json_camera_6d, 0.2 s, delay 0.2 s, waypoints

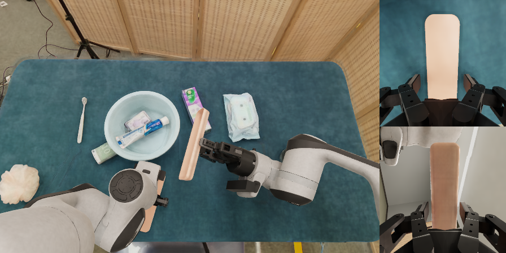R 28 49 631, -87 -38 -32, 42 -23 -88, 48. L -133 243 807, -1 37 93, 97 24 -9, 68. Camera 862, 1 -36 -93
{"right": {"position": [0.028, 0.049, 0.631], "rotation": [-0.260, 0.899, -0.354, 0.419, -0.225, -0.880], "gripper": 0.048}, "left": {"position": [-0.133, 0.243, 0.807], "rotation": [0.254, -0.899, 0.356, 0.967, 0.238, -0.088], "gripper": 0.068}}

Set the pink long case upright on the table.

{"right": {"position": [0.028, 0.049, 0.631], "rotation": [-0.262, 0.898, -0.355, 0.409, -0.229, -0.883], "gripper": 0.008}, "left": {"position": [-0.116, 0.177, 0.726], "rotation": [0.263, -0.897, 0.356, 0.939, 0.154, -0.306], "gripper": 0.069}}
